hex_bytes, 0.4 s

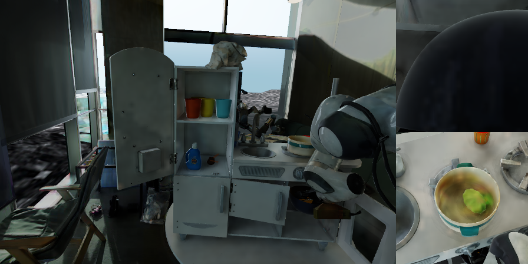R 518 516 917, -2 60 80, -100 -1 -2, 70. Camera 318, 1 23 97, 100 -3 0

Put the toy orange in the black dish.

8048077FD800800800342
